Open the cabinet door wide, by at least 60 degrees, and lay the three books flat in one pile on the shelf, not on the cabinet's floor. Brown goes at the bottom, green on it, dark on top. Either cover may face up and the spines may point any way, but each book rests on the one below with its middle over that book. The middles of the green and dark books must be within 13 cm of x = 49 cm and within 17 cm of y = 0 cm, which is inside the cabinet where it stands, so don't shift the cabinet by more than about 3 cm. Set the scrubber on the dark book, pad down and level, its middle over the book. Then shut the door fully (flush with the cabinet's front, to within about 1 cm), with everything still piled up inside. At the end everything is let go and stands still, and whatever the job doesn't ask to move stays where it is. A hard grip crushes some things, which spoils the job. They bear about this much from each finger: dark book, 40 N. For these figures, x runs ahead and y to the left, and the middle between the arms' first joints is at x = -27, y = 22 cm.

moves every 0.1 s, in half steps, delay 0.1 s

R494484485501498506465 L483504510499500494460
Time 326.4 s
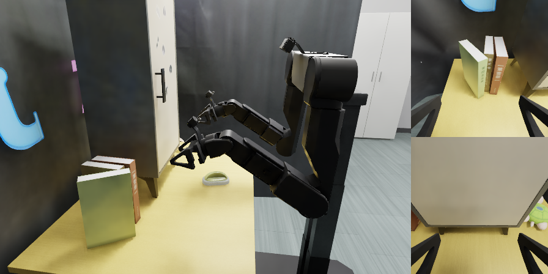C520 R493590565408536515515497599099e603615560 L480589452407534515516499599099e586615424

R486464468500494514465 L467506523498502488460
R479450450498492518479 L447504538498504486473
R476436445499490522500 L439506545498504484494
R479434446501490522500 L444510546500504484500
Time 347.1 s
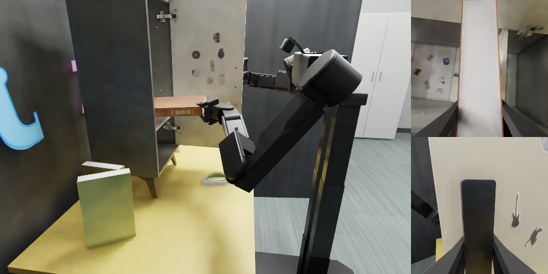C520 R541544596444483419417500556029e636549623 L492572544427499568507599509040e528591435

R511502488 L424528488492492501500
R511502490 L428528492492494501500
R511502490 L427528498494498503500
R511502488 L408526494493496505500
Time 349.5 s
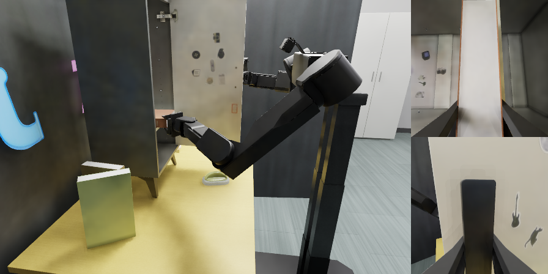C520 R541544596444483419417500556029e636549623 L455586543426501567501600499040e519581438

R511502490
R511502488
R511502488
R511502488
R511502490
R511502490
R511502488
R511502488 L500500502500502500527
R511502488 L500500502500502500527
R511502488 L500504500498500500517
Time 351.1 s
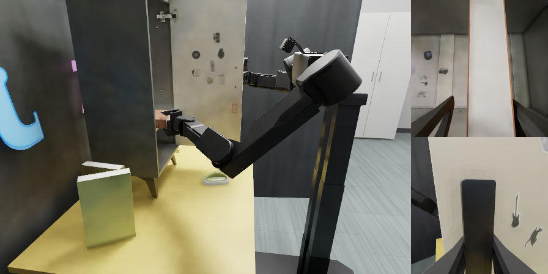C520 R541544596444483419417500556029e636549623 L455584543425500567500600499065e519581438

R511502490 L573500504
R511502488 L589508504
R511502488 L573506504
R511502490 L562488524504506499500
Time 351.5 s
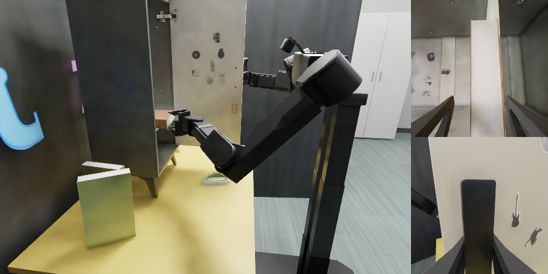C520 R541544596444483419417500556029e636549623 L465585544425500566500600499065e522584437

R511502490 L552476537
R511502488 L543480535
R511502488500494500500 L534466546504508499500
R511502490 L512458543
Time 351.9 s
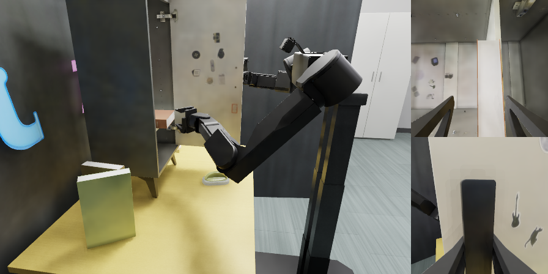C520 R541544596444483419417500556029e636549623 L471583548425501566500600499065e522584440

R511502490 L484462532
R511502488 L463468523
R511502488 L440496502
R511502488 L435506499
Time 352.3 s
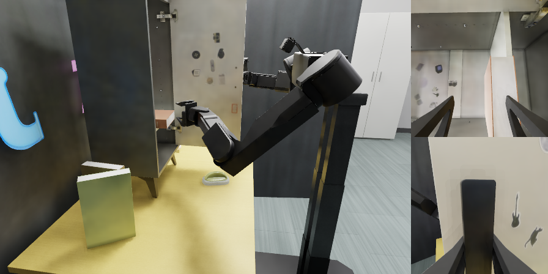C520 R541544596444483419417500556029e636549623 L469577554427500569499600500065e520582445

R511502490 L433500499
R511502490 L434494503
R511502490 L433496499
R511502488500494500500 L433500495
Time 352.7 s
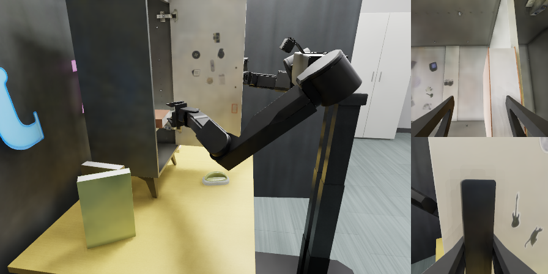C520 R541544596444483419417500556029e636549623 L458578555427500569500600499065e517578448

R511502488 L453502494
R511502488 L471502494
R511502488 L503496492
R511502488 L520492485
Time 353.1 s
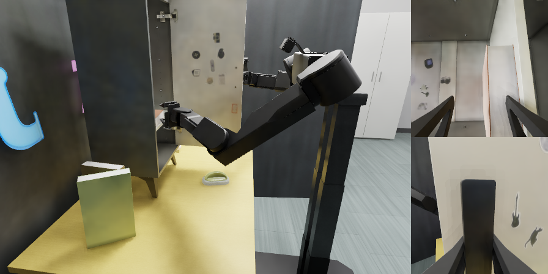C520 R541544596444483419417500556029e636549623 L451579554426501567500600498065e516575449

R511502488 L528490472510494497500e508516467
R511502488 L529494458519488493500e517528461
R511502490 L531518443521484489500
R511502488 L534526439524482485500
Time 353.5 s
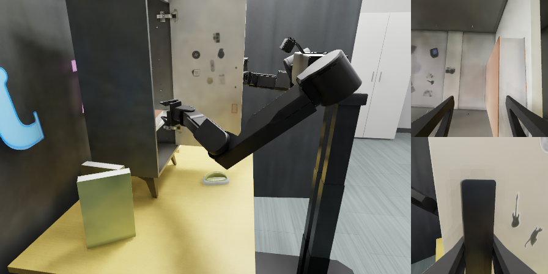C520 R541544596444483419417500556029e636549623 L454577547420498559503600508065e518579445

R511502488 L529518433528482484500
R511502490 L521512433530480486500
R511502490 L515514431528480486500
R511502488 L515522433528480484500
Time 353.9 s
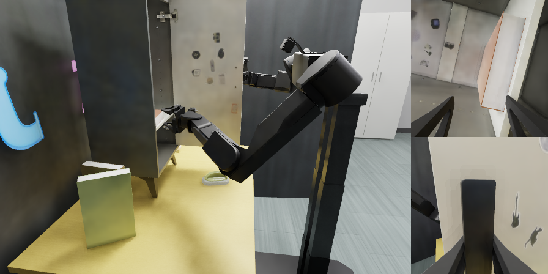C520 R541544596444483419417500556029e636549623 L457580535411496546510596528065e526589440

R511502488 L509522430528478482500
R511502488 L505522431526478482500
R511502490 L501518431526480484500
R511502490 L497520430526480482500
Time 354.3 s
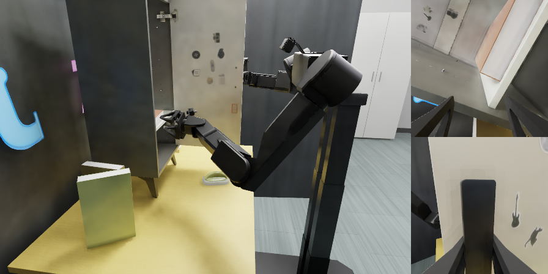C520 R541544596444483419417500556029e636549623 L458584524405499532514588545065e533596438

R511502488 L492520428526478482500
R511502488 L493518430526478482500
R511502488 L493518434526478482500
R511502490 L494516438526478482500
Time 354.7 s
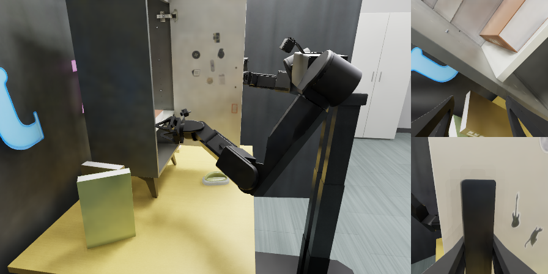C520 R541544596444483419417500556029e636549623 L455588511402506517516577562065e539600436

R511502488 L492516439526478482500
R511502488 L490510445528478482500
R511502488 L493510446528478482500
R511502490 L493508448528480482500
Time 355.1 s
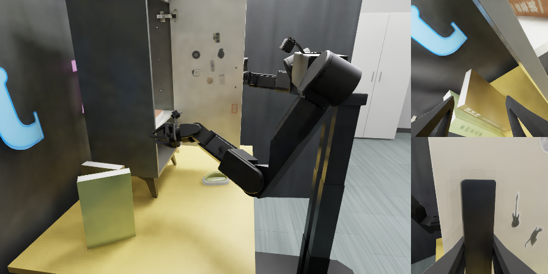C520 R541544596444483419417500556029e636549623 L451592498402518502513564576065e543602436

R511502488 L491510447526480482500
R511502488 L490508445526478482500
R511502490 L489508449526478482500
R511502488 L487504449526478482500
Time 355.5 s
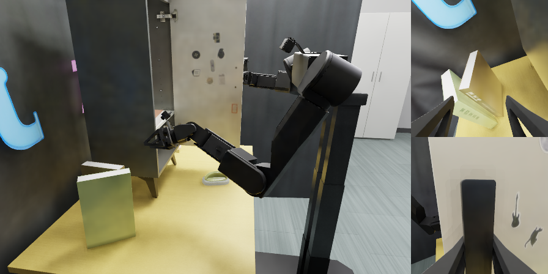C520 R541544596444483419417500556029e636549623 L448594486406532491508548587065e544603437

R511502490 L485504452526478482500
R511502490 L481498448524476485500
R511502488 L477494453524478485500e474484502
R511502488 L476496455524478483500e469480498
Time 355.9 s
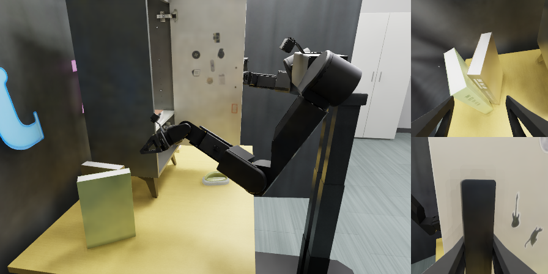C520 R541544596444483419417500556029e636549623 L446597476413547483498531595065e544603439

R511502488 L475498451518476483500
R511502488 L475502451520476483500
R511502488 L484502472513486488500
R511502490 L486498484513486490500
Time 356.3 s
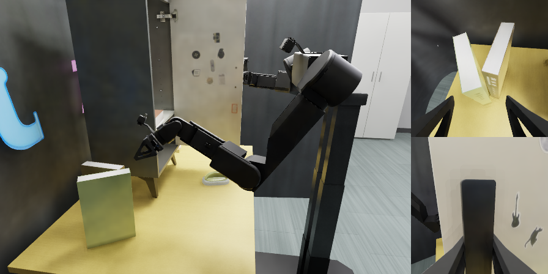C520 R541544596444483419417500556029e636549623 L443598467423559477486519597065e539600440

R511502490 L488502485516484488500
R511502488 L483498482515486490500e474480502
R511502488 L486498484513484490500e473478498
R511502488 L486500484511484490500
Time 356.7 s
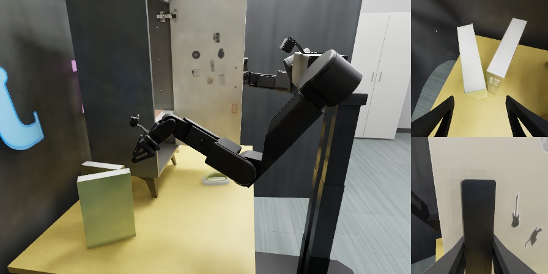C520 R541544596444483419417500556029e636549623 L441599465431568477477510597065e536597442

R511502490 L484500486511486490500
R511502488 L490500487509490493500
R511502490 L489500495511486490500
R511502490 L490502499516480488500
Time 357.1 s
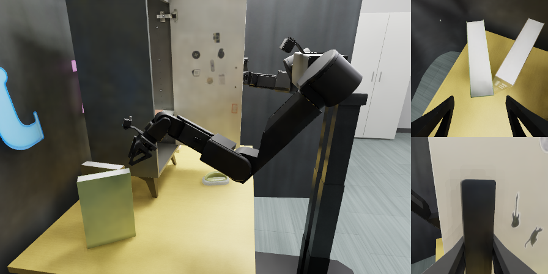C520 R541544596444483419417500556029e636549623 L439599461438574474468506595065e532594443

R509502491 L486498502513484490500
R511502488 L490496499505494495500
R511502488500494500500 Le493494493
R511502488
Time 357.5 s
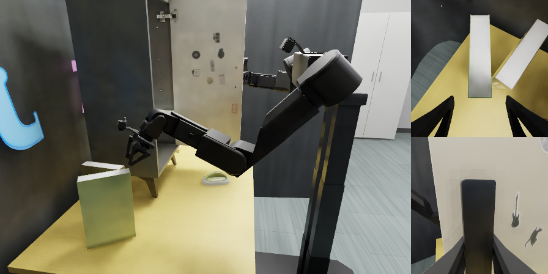C520 R541544596444483419417500556029e636549623 L438599462444579475460501592065e529591446

R511502488 L498496498
R511502488 L497494496
R511502488 L497494496
R511502488 L497494496
R511502488 L497496494
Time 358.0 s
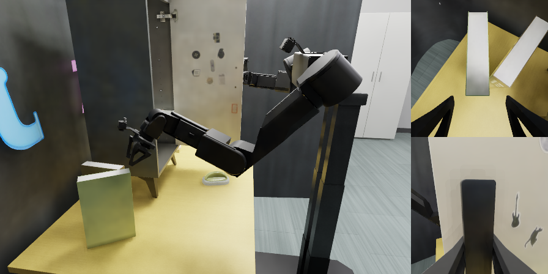C520 R541544596444483419417500556029e636549623 L438600463444579475461501592065e528591446

R511502488 L499498494
R511502488
R511502488
R511502488
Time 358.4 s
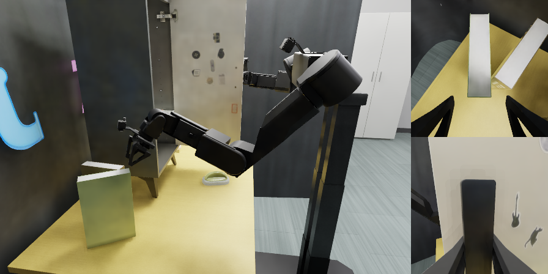C520 R541544596444483419417500556029e636549623 L438599462444579475460501592065e528591446

R511502488
R511502488 L496516501504500497494
R511502488 L492532501505500493494
R511502488 L491542495501498492490
R511502488 L493542495501498494494
R511502490 L496540499503498494500
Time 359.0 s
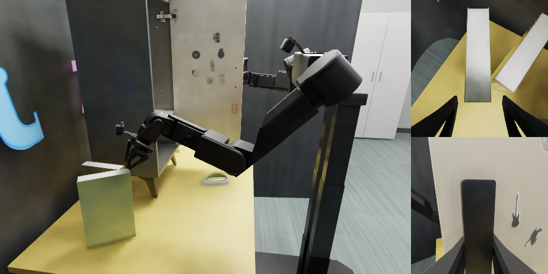C520 R541544596444483419417500556029e636549623 L436604462445580476461501592055e528590446

R511502488 L498540498
R511502488 L496540499e497498492
R511502488 L496540501e497498490
R511502488 L495536497
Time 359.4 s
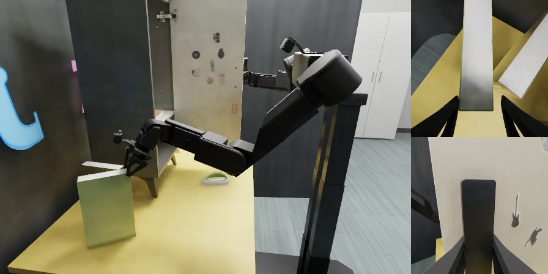C520 R541544596444483419417500556029e636549623 L435611462447582478460499592053e528590446

R511502490 L495536491
R511502488 L500526486
R511502488 L504516483503500495500
R511502488 L501508478
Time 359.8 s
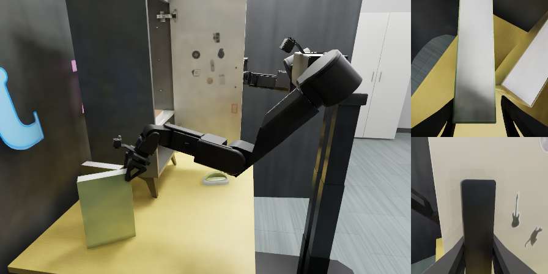C520 R541544596444483419417500556029e636549623 L434615461447582477460500592053e528590445

R511502488 L500508472504498501500
R511502488 L497506476e498500474
R511502490 L493502481e495494476
R511502488 L491500481
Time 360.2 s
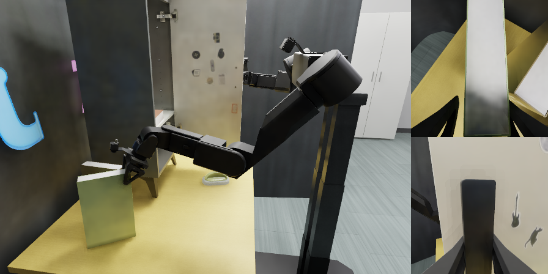C520 R541544596444483419417500556029e636549623 L433616457447583480460497592053e527590442

R511502488 L491500493
R511502490 L488502498
R511502488 L487504494
R511502488 L489506491
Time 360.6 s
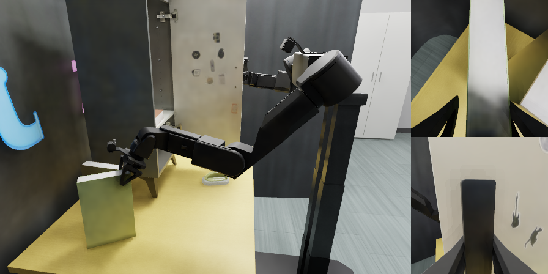C520 R541544596444483419417500556029e636549623 L431615455446582479460497592053e526589440

R511502488 L493506491
R511502488 L497506492
R511502488 L499506492
R511502488 L499506494
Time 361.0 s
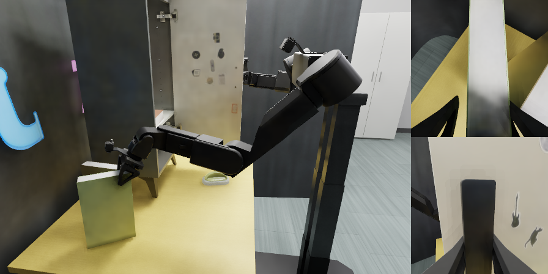C520 R541544596444483419417500556029e636549623 L429615455446582479461498592053e525588440

R511502488 L499506494
R511502488 L501506494
R511502488 L501504496
R511502488
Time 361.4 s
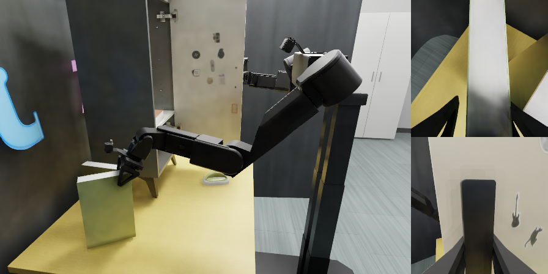C520 R541544596444483419417500556029e636549623 L429615455447582479460498592053e525588440

R511502488
R511502488
R511502490
R511502488
R511502490
R511502488
R511502488 L500502500502500500494
R511502488 L500502500502500500494
R511502488 L502502500500500500489
R511502488 L500502500500500500489
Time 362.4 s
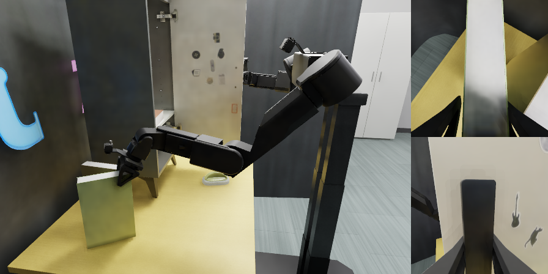C520 R541544596444483419417500556029e636549623 L429616454447582480460497592046e525588440

R511502488 L500502502500500500489
R511502488 L500502502500500500489
R511502488 L500502502500500500494
R511502488 L502502502500500500494
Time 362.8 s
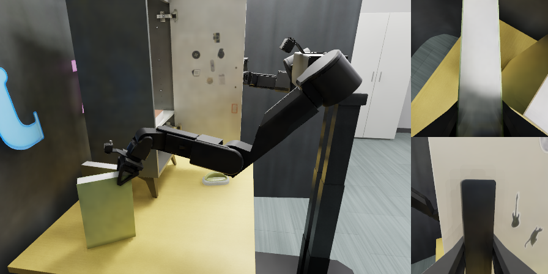C520 R541544596444483419417500556029e636549623 L429616454447582479460497592038e525588440

R511502488 L502490502500500500494
R511502488 L502476502500500500505
R511502488 L504458499
R511502488 L504444497
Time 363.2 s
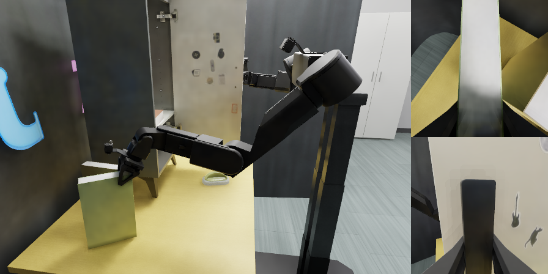C520 R541544596444483419417500556029e636549623 L430615454449584480460498592038e525588440

R511502488 L495448497499500508500
R511502488 L490460503499502510500
R511502488 L493472507499502508500
R511502488 L493474507499502508500
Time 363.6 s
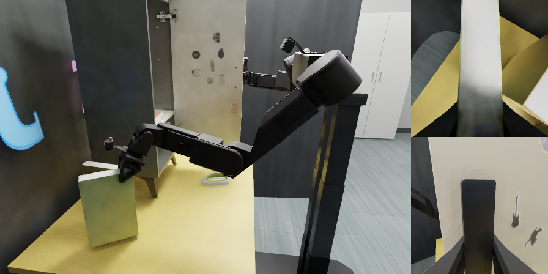C520 R541544596444483419417500556029e636549623 L432612453450584479459498591038e525587438

R511502488 L493474507499502508500
R511502488 L495476507501502506500
R511502488 L495482505
R511502488 L496488503
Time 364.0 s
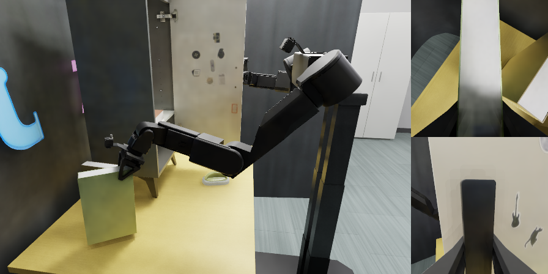C520 R541544596444483419417500556029e636549623 L431610454448583480460497592038e525587438

R511502488 L496490501
R511502488 L496492501
R511502488 L498494500
R511502488 L498494500
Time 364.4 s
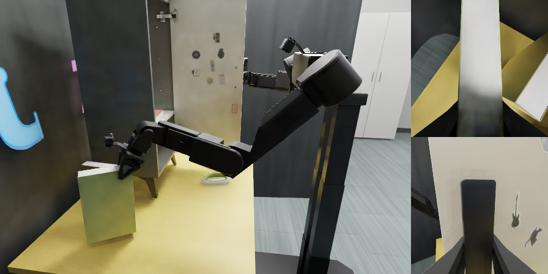C520 R541544596444483419417500556029e636549623 L431610454448583480460497592038e525587438

R511502488 L498496500
R511502488
R511502488
R511502488
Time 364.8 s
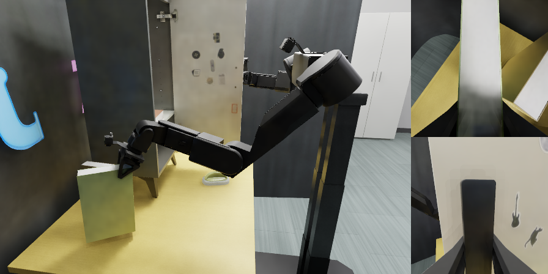C520 R541544596444483419417500556029e636549623 L431609454447583480460497592038e525587438

R511502488
R511502488 L510492499495506505500
R511502488 L522482499491512509500
R511502488 L540474501486520514500
R511502488 L559484502480526515500
R511502488 L565478503480528517500
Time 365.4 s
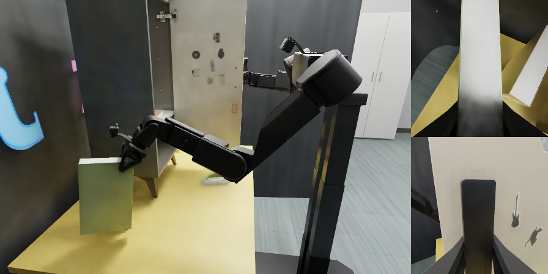C520 R541544596444483419417500556029e636549623 L435601454437575479472503596038e529591432

R511502488 L563466504480528519500
R511502488 L563458504481526521500
R511502488 L568460507480526519500
R511502488 L572464508480528517500
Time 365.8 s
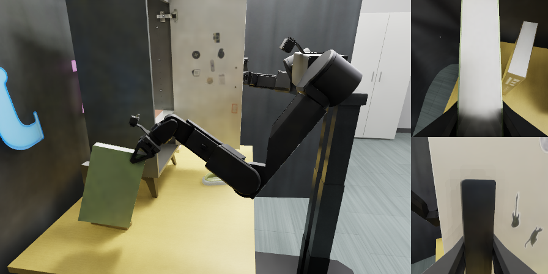C520 R541544596444483419417500556029e636549623 L445593454426564481487514598038e536595422

R511502488 L572464506480528517500
R511502488 L575460504480528519500
R511502488 L577460506480528517500
R511502488 L580460507480526517500e546508449
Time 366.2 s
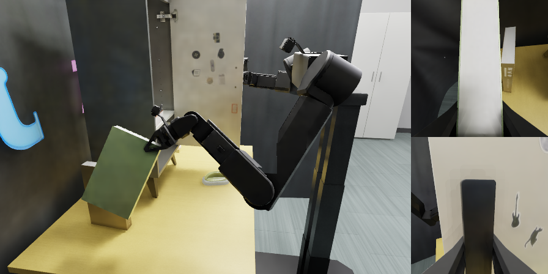C520 R541544596444483419417500556029e636549623 L457584455415551488504528596038e543597410

R511502488 L582458509480526517500e544506454
R511502488 L581466513484526514500
R511502488 L576468510484524512500
R511502488 L560478508487518510500
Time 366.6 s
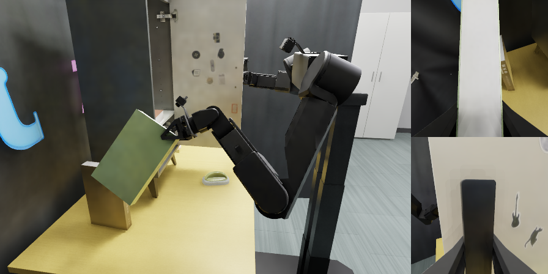C520 R541544596444483419417500556029e636549623 L471575457408540497516544589038e549596401

R511502488 L560484514489518510500
R511502488 L567488521487520508500
R511502488 L563490520487518506500e528504484
R511502488 L562492526489520506500e525508491
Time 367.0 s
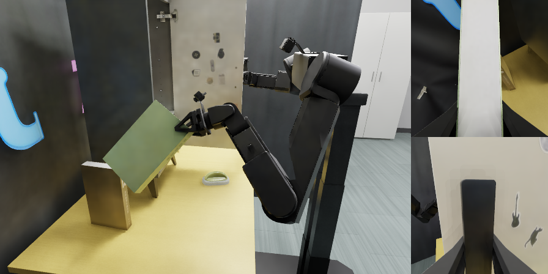C520 R541544596444483419417500556029e636549623 L482569461406533506524554581038e553594394

R511502488 L565496532489522506500
R511502488 L563498532488520504500
R511502488 L563500534490520503500
R511502488 L564502540491522505500
